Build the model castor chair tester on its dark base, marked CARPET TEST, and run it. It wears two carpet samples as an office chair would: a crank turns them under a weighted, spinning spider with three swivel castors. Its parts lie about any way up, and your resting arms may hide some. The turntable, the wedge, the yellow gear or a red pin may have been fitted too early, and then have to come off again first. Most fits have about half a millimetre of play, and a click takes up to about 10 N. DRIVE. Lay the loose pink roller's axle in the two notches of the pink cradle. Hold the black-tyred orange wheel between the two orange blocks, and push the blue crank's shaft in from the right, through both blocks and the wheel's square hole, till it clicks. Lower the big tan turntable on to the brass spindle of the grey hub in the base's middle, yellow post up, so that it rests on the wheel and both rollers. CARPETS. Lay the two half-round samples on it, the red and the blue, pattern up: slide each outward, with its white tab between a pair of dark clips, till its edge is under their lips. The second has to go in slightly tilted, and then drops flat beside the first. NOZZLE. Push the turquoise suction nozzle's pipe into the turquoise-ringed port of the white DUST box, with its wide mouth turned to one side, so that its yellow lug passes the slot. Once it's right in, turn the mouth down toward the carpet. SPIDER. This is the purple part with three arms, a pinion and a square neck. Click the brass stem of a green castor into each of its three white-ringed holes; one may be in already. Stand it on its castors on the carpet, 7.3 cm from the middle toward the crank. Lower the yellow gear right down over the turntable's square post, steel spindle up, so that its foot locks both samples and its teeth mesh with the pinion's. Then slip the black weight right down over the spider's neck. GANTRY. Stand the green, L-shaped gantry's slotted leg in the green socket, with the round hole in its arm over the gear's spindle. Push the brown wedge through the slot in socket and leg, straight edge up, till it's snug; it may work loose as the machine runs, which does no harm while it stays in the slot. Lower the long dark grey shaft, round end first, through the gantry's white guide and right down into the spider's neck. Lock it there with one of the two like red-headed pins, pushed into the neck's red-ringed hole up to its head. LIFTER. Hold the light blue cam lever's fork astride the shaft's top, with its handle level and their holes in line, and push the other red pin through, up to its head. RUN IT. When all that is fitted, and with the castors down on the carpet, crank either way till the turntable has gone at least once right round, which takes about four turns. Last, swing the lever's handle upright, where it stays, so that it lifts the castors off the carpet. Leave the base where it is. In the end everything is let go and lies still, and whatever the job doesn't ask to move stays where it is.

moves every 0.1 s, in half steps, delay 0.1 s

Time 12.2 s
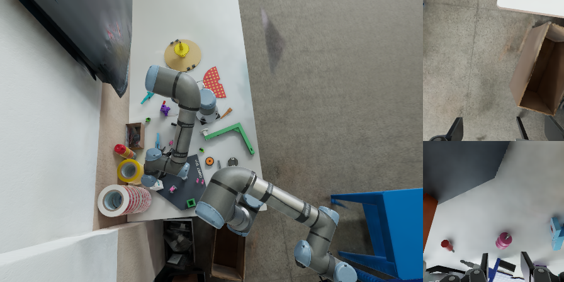C574 R438842331514571569402499521040 L619792193500600500403500474088

R494466525491498501500 L478496464500514500490
R494464527491498501500 L475496461500514500483
R493462529489498503500 L475496459500516500500
R495462530489498503500 L475496459500516500500
R495462530489498501500 L477496459500516500500
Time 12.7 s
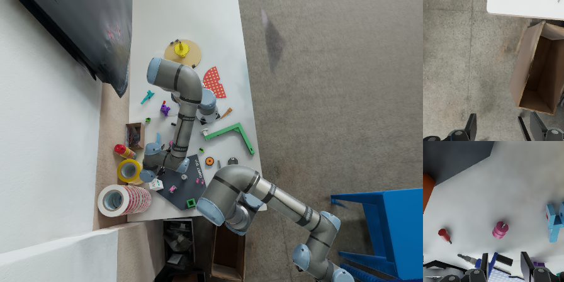C574 R438838334513574566402500520040 L615792188499600500402499481062

R495462530489498501500 L475496459498516499500
R493462529489498501500 L475494461498516499500
R493462529491498503500 L473494460498516499500
R493462529491498503500 L471494459498516499500
R495462530491498503500 L471496457500516500500
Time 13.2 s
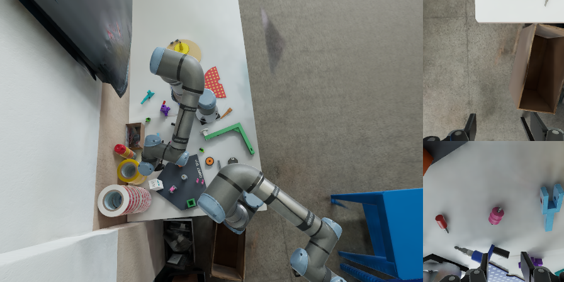C574 R437832339512578562402500519040 L612791182499600500401499489062

R495462530489498503500 L471496457500516500500
R495462530489498501500 L471496457500516500500
R495464530489498501500 L473496460500516500500
R493464529489498501500 L472496462500516500500
R493464529489498501500 L472496462500516500500
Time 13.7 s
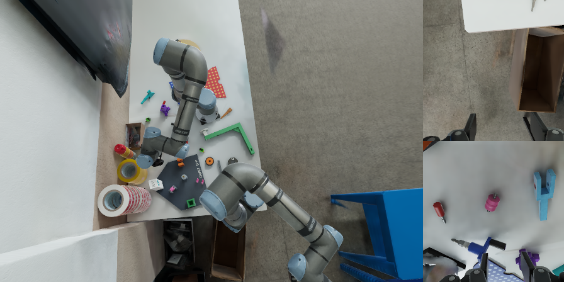C574 R436827342511581558402500518040 L608790176499600500400499496062

R493462529489498503500 L470496463498516499500
R495462530491498503500 L470494463498516499500
R494462532491498503500 L470494463498518499500
R494462532491498503500 L468494461497518501500
R494462532489498501500 L468496461499518502500
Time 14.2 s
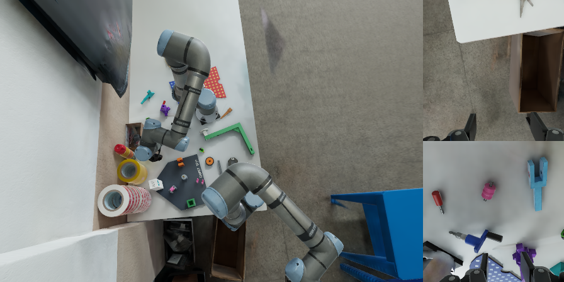C574 R435821347510584553401501517040 L603789170499600500400499506062

R495464530489498501500 L470496463499516502500
R495464530489498501500 L467496465500516500500
R495462530489498501500 L467496466500516500500
R495462530489498503500 L465496466498518499500
R493462529489498503500 L464496468498518499500
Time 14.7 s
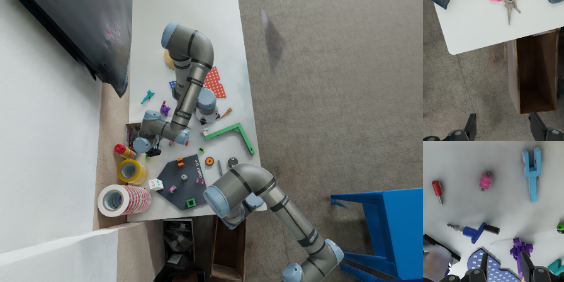C574 R434815351509587549401501516040 L598789165499600500401499514062

R493462529491498503500 L464496468498518499500
R492462531491498503500 L463496465497518501500
R494462532491498501500 L463496465497518501500
R495464530491498501500 L466496468499516502500
R495464530489498501500 L463496470500516500500
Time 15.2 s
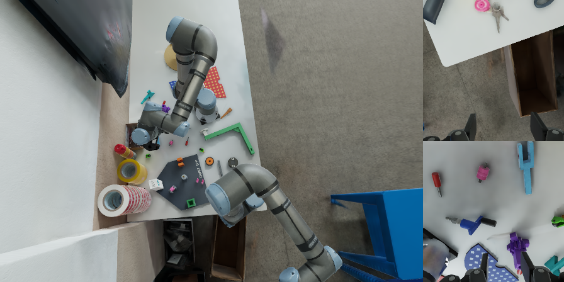C574 R433810355508589544401501515040 L592788160499600499403499523062

R495462528489498501500 L462496473500516500500
R494462527489498503500 L460496475498518499500
R494460527489498503500 L459496477498518499500
R493460529489498503500 L457496476498518499500
R493460529489498503500 L458496474498518499500
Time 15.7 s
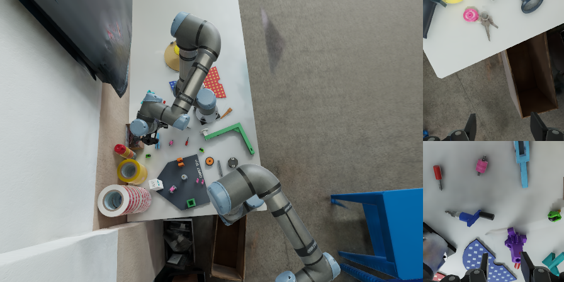C574 R433804359507592539401501514040 L587788156498600499405499532062

R493460529489498503500 L458496474498518499500
R494462527491498503500 L462496475497516501500
R494462527491500501500 L460498479497516501500
R494462527489500501500 L460498481497516501500
R494462527489498501500 L457498484498518499500
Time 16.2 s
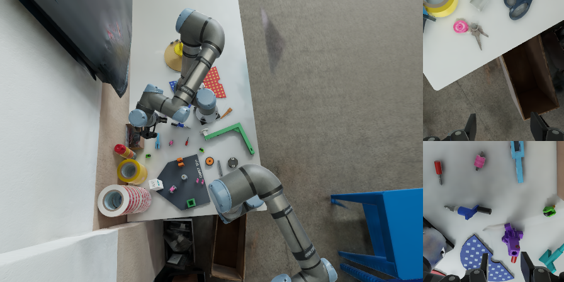C574 R432798363506594534401501513040 L581787152498600498408499540062

R495460530489498503500 L454498486498518499500
R495460530489498503500 L452498485498518499500
R495460530489498503500 L452498485498518499500
R495460530489498503500 L452496485498518499500
R494464525489498501500 L456498486498516499500
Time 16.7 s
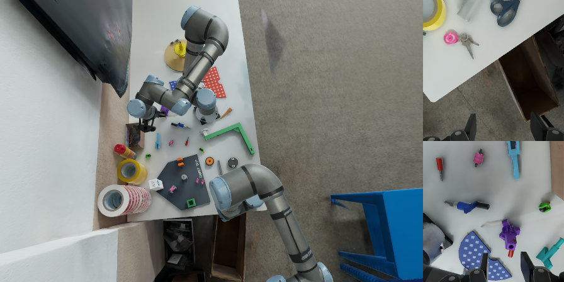C574 R431793368505596529401501512040 L574787150498600498412499548062

R496464526489498501500 L457498491498516499500
R496464526489498501500 L456498493498516499500
R495462528489498503500 L453498496498516499500
R495462528489498503500 L453498498498516499500
R495460528489500503500 L450498499498516499500
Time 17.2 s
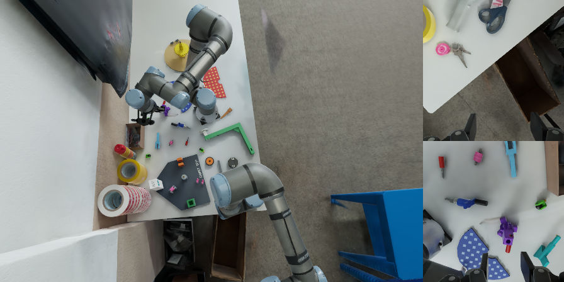C574 R430787372504597524401501511040 L567787149498600497417500555062

R495460528489500503500 L450498499498518499500
R493460529489500501500 L449500501498518499500
R494462527491498501500 L454500500498516499500
R494462527491498501500 L453500504498516499500
R495462528491498501500 L454500506498514499500
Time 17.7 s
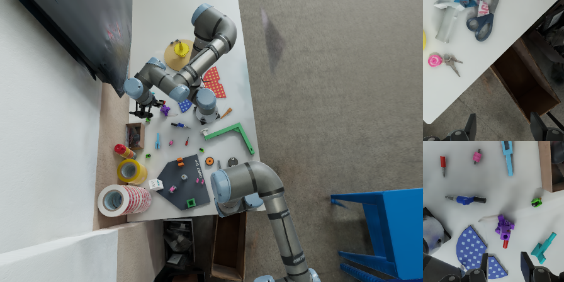C574 R429782376503598519401501511040 L560786149498600497422501562062

R495462528489498503500 L453500510498514499500
R495462528489498503500 L452500512498514499500
R495460528489498503500 L452502512498514499500
R495460528489498503500 L452502512498516499500
R495460530489498503500 L452502512498516499500
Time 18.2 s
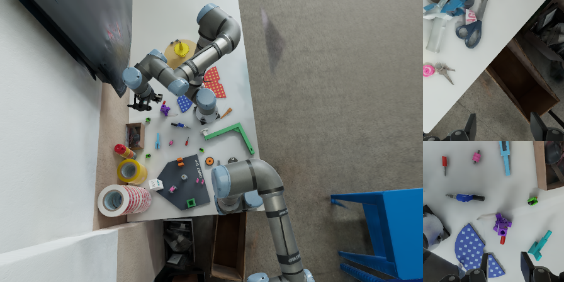C574 R428776380502599513400500510040 L552786150498600496426501568062

R495462528489498501500 L454502513498514499500
R495462528489498501500 L455502515498514499500
R495462528489498501500 L457502518498512499500
R495462528489498503500 L456502520498512499500
R495462528489498503500 L455502522498512499500
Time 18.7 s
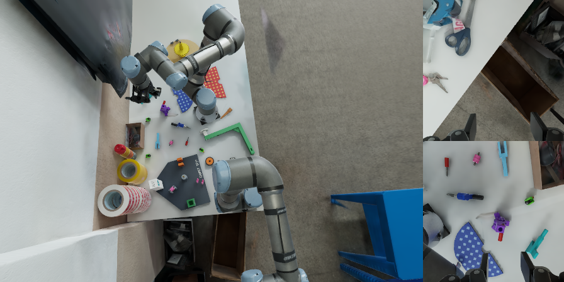C574 R427770384501600508400501509040 L546787152498600495431502573062

R495460528489500503500 L455502522498512499500
R495460528489500503500 L455502522498514499500
R495460530489500501500 L455502522498514499500
R495462528491498501500 L457502522498512499500
R497472522493498502500 L459504523498512499500
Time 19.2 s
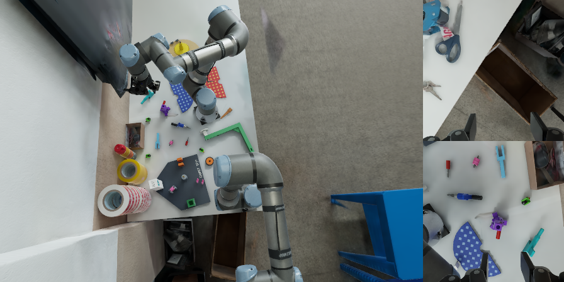C574 R426765388500600502400500508040 L539787155498600495436503577062

R498482514 L459504525498510499500
R500490508 L460504527498510499500
R499494504 L460504527498510499500
L459504529498510499500
L459504529498512499500
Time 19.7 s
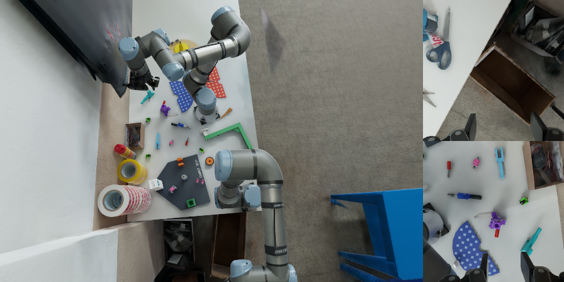C574 R426762390500600500400500508040 L533787159498600494441504581062

L459504529498512499500
L462504528498510499500
L462504528498510499500
L463504530498510499500
L463504530498510499500
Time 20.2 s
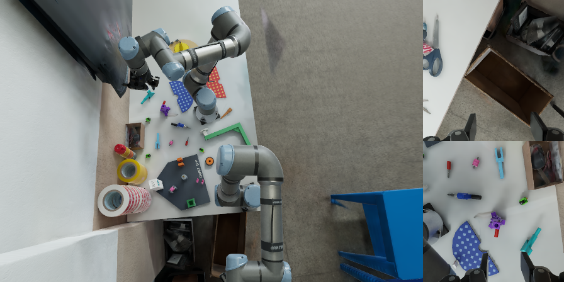C574 R426762390499600500400499508040 L527788163498600494445504583062

L463504532498510499500
L465504533498508499500
L465504533498508499500
L465506533498508499500
L465506531498508499500
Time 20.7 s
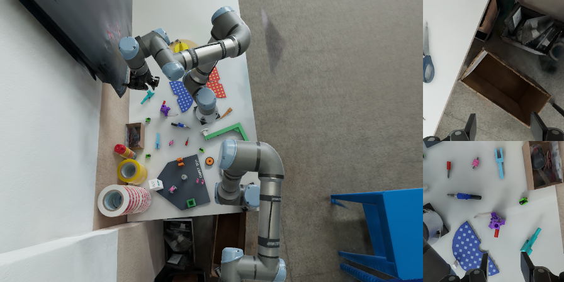C574 R426762390499600500400499508040 L521788168498600493450505586062

L465506533498508499500
L466506533498508499500
L466506535498508499500
L466506535499508497500
L466506535499510497500
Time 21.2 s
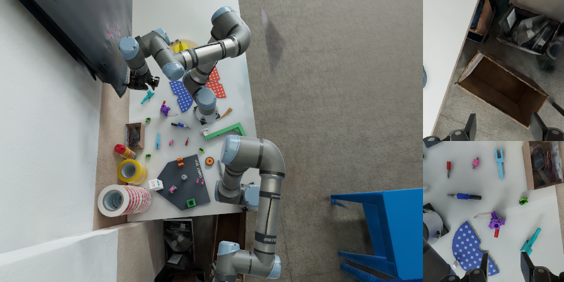C574 R426762390499600500400499508040 L516789173498600492453506588062

L466506535499510497500
L467506538498510499500
L468504536498508499500
L470504537498508499500
L470506537498508499500
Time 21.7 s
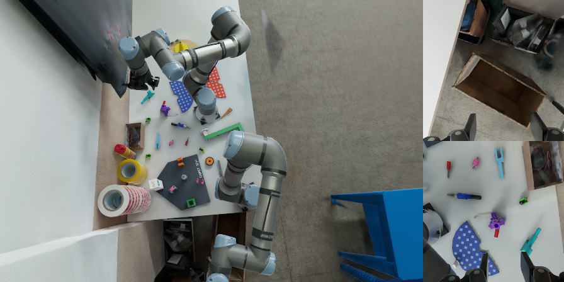C574 R426762390499600500400499508040 L511790178499600492457507590062

L470506537500508500500
L470506537500508500500
L469506538500508500500
L469506538498506499500
L468508540499506497500
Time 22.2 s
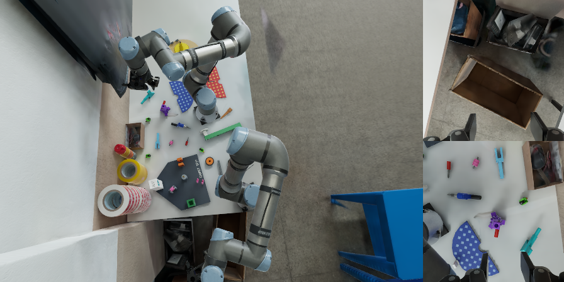C574 R426762390499600500400499508040 L506791183499600491462507592062

L472508537499506497500
L472508537498506499500
L472506537498508499500
L471506539500508500500
L471506539500508500500
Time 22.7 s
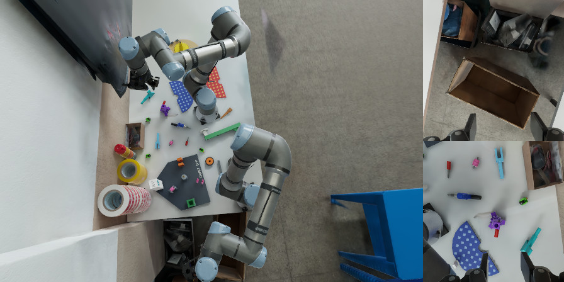C574 R426762390499600500400499508040 L502792189499600491465508593062

L473508540500508500500
L472508542498508499500
L472508542499506497500
L473508540498506499500
L473508540499506497500
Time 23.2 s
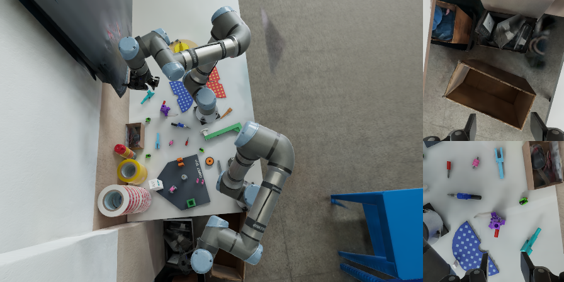C574 R426762390499600500400499508040 L497792195499600491469509595062

L475508540500506500500
L475508540500506500500
L475508540500506500500
L475508540500508500500
L474508542498508499500
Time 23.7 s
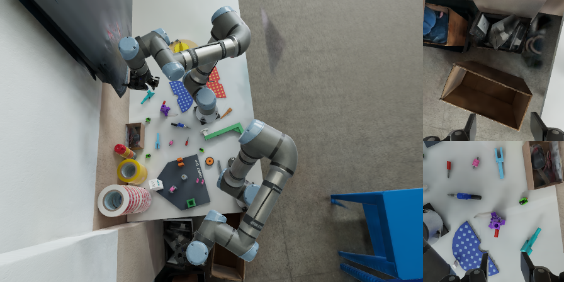C574 R426762390499600500400499508040 L493794201499600491472509595062

L474508542498508499500
L475506540499506497500
L475508540499506497500
L475508540501506498500
L475508540500506500500
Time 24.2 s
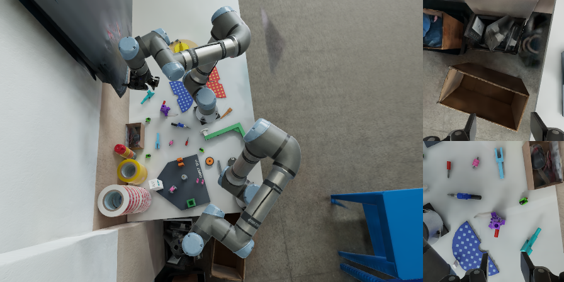C574 R426762390499600500400499508040 L489794207500599490475510596062

L477510541500506500500
L476510543500506500500
L476510543500506500500
L476508543498506499500
L477508541499506497500
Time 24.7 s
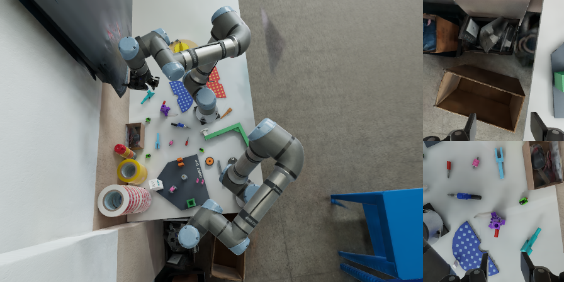C574 R426762390499600500400499508040 L486796214500599490478510597062

L477508541499506497500
L479510541501506498500
L479510541500506500500
L478510543500506500500
L478510543500506500500
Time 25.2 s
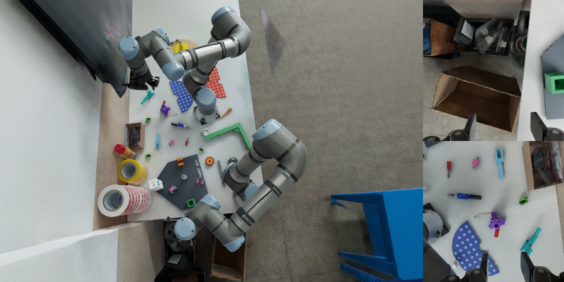C574 R426762390499600500400499508040 L483796219500599490481510598062

L478510543500506500500
L478510543501508498500
L479510541501506498500
L479510541501506498500
L479510541498506499500
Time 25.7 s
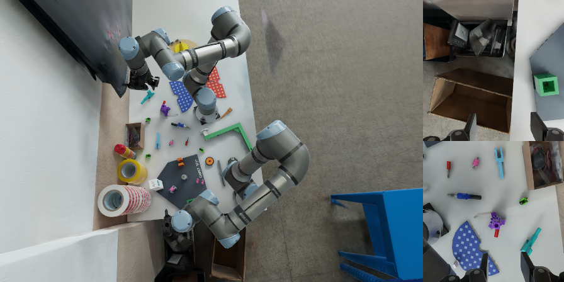C574 R426762390499600500400499508040 L479798226501599490485510598062

L479508541498506499500
L478508543498506499500
L478510543500506500500
L478510543500506500500
L478510543500506500500
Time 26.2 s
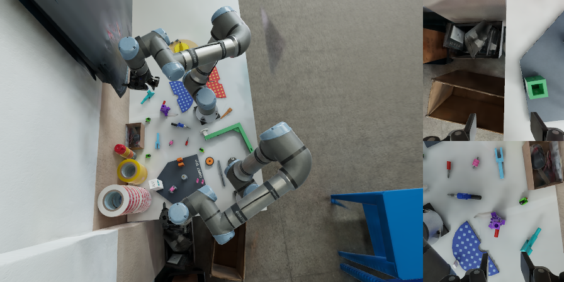C574 R426762390499600500400499508040 L476799233501599489488511599062

L480510542500506500500
L480510542501506498500
L480510542501506498500
L480510542501506498500
L480510544500506500500
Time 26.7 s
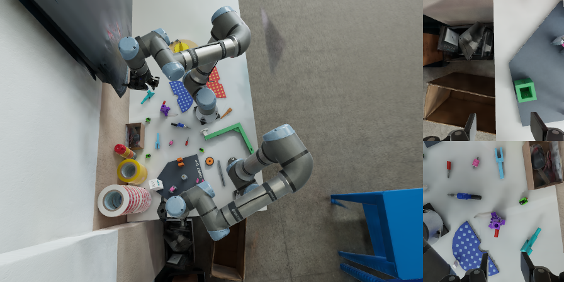C574 R426762390499600500400499508040 L473801239501599490491510599062

L480510544500506500500
L480510544500506500500
L480510544500506500500
L480508542500506500500
L480508542500506500500
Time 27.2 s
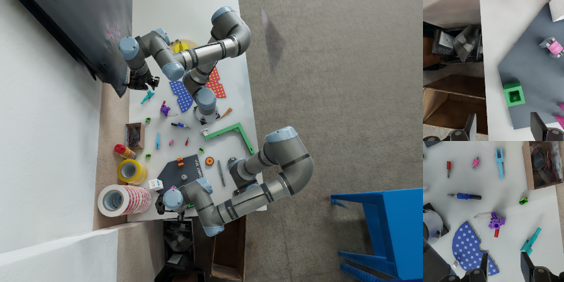C574 R426762390499600500400499508040 L470802246501599490494510599062

L480510542500506500500
L480510542500506500500
L480510544501506498500
L482510545501506498500
L482510545501506498500
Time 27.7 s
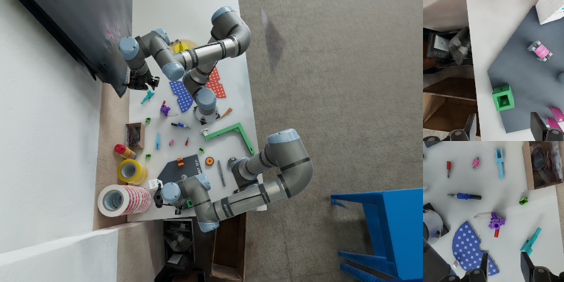C574 R426762390499600500400499508040 L467804252501599490498510599062

L482510545500506500500
L482510543500506500500
L482510543500506500500
L482510543500506500500
L482510543500506500500
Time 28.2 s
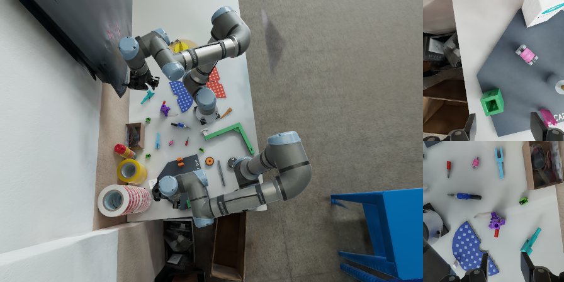C574 R426762390499600500400499508040 L464805259502599490501510599062

L482512545500506500500
L482512545500506500500
L482512545500508500500
L482512545501508498500
L482510543501506498500
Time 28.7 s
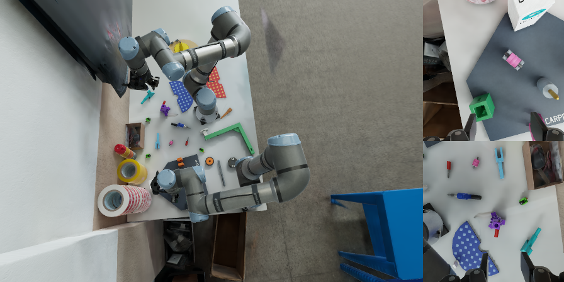C574 R426762390499600500400499508040 L462807266502599490504510599062

L483510541501506498500
L486510538
L487510536500504500500
L488508532
L489508528500504500500
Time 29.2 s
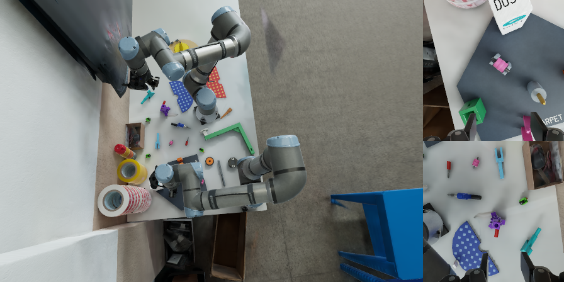C574 R426762390499600500400499508040 L460809272503599490507510599062

L490506526
L491506522
L492506520500504500500
L492506518
L493504517
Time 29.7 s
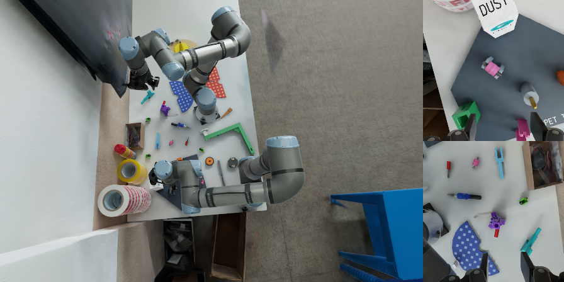C574 R426762390499600500400499508040 L458810275503599490509510599062

L493504515
L493504515
L496504513500502500500
L496502511
L497502510
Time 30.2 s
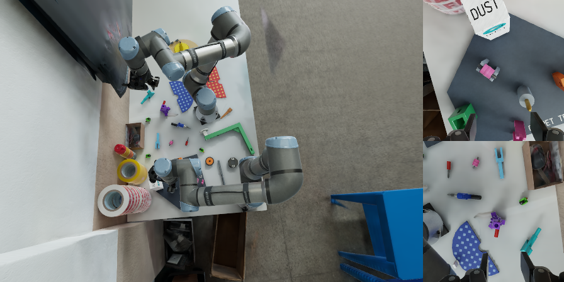C574 R426762390499600500400499508040 L458810278503599490510510599062

L495502509
L495502509
L496502507
L496502507500502500500
L496502507
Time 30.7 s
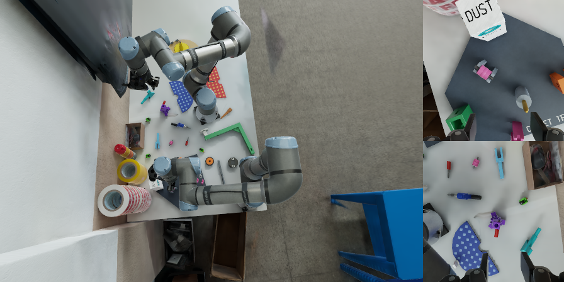C574 R426762390499600500400499508040 L457811279503599490511510599062

L498502508
L498502508
L498502508
L496502507
L496502507
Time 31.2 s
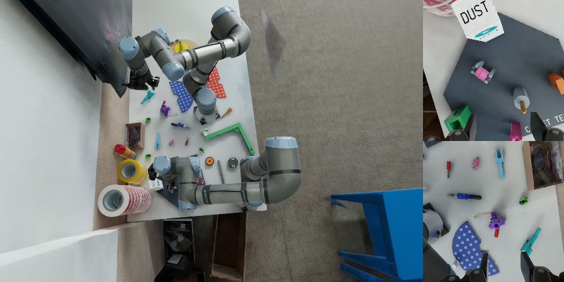C574 R426762390499600500400499508040 L457811280503599490511510599062

L496502505
L497500503
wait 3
L496504511502504501500
L493508523
L490510532502506501500
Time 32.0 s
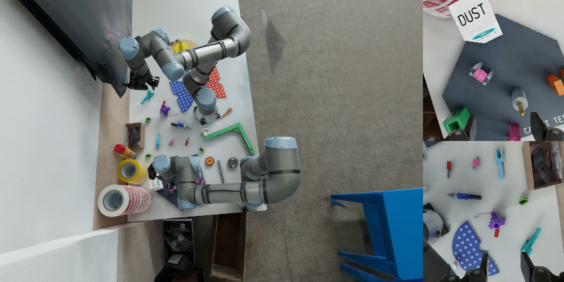C574 R426762390499600500400499508040 L456811281503599490512510599062

L487512540503508499500
L487514542501508498500
L486514544501506498500
L486514546501506498500
L488514544500506500500
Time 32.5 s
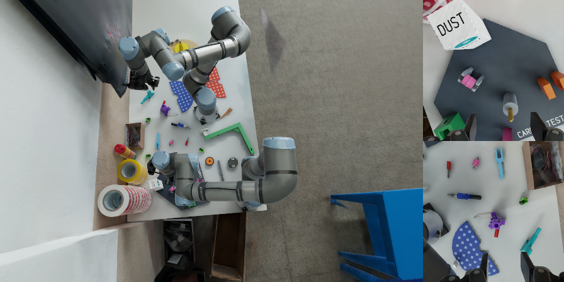C574 R426762390499600500400499508040 L454813287503600491515509598062

L488514544500506500500
L488514544502506501500
L488514544503508499500
L488514544503508499500
L488514544501508498500
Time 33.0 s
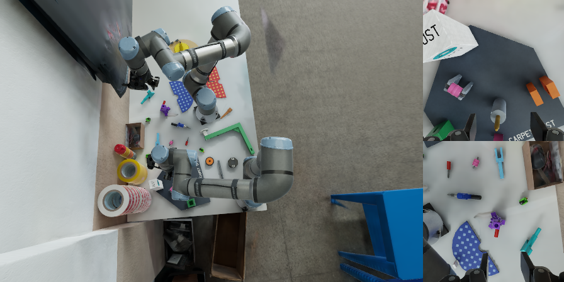C574 R426762390499600500400499508040 L452815294503600491519508598062

L488516546501508498500
L488516546501506498500
L486516544501506498500
L486516544503506499500
L489516543503506499500
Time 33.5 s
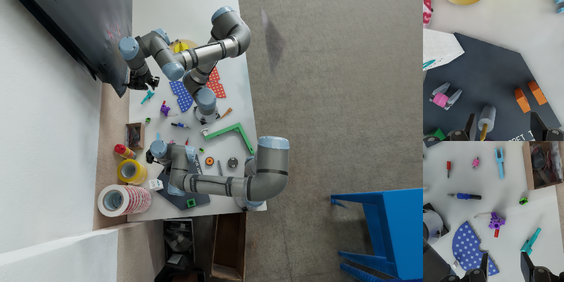C574 R426762390499600500400499508040 L450817300503600491522508597062

L488516544503508499500
L488516544503508499500
L488516544502508501500
L488516544500508500500
L488516544500508500500
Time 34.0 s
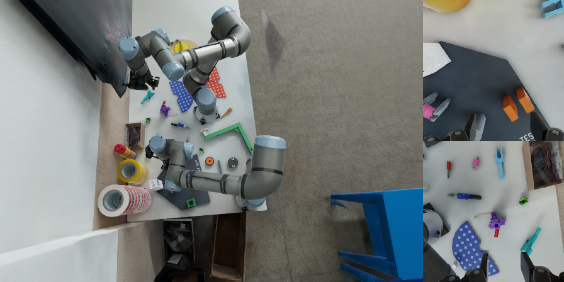C574 R426762390499600500400499508040 L448820307503600492526507596062

L489516543501506498500
L489518543503506499500
L489518543503508499500
L490518545503508499500
L490518545503508499500
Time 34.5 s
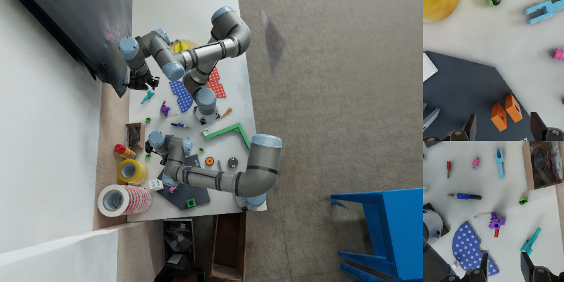C574 R426762390499600500400499508040 L447822313503600493530506595062

L490520545503508499500
L490520545503508499500
L488520544503508499500
L489518543503508499500
L489520543503508499500
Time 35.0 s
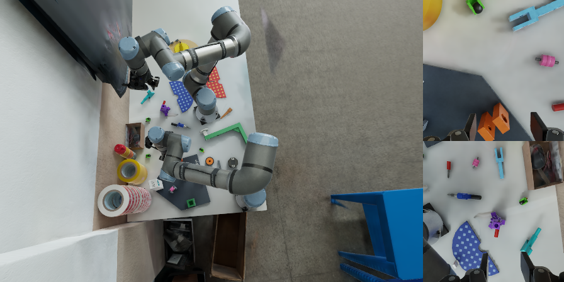C574 R426762390499600500400499508040 L445825320504600494534505594062

L489520543503508499500
L491520543502510501500
L491522543502510501500
L491522543502510501500
L491522543503510499500
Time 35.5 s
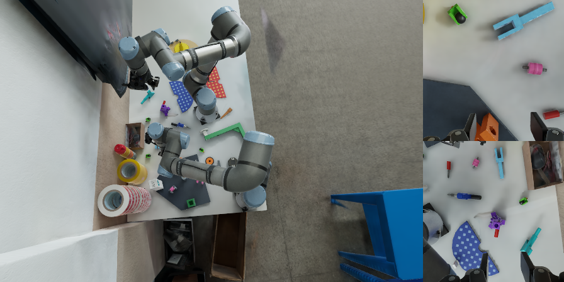C574 R426762390499600500400499508040 L443828326503600495537504593062

L489522543503510499500
L489520541503508499500
L490520539503508499500
L491520535503508499500
L492518533503508499500
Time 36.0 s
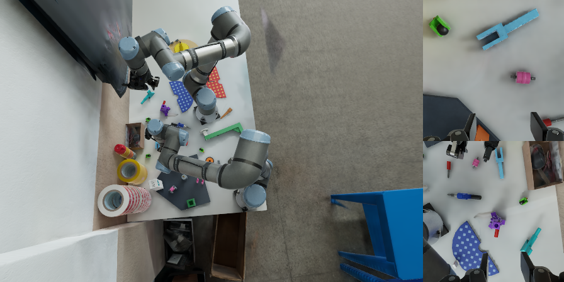C574 R426762390499600500400499508040 L442831333504600496542502591062

L493518529503508499500
L494516525503508499500
L495514523500506500500
L495514522
L496512520500504500500
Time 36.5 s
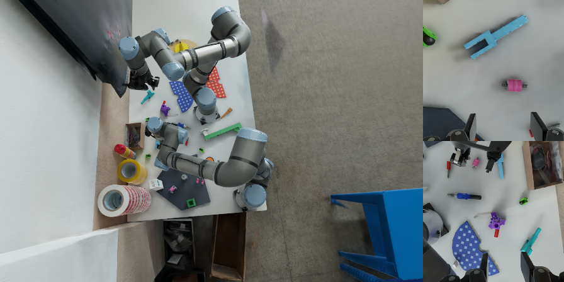C574 R426762390499600500400499508040 L441834337504600497545501589062

L497510518
L497510516502504501500
L498508514
L498508512
L497508510501504498500
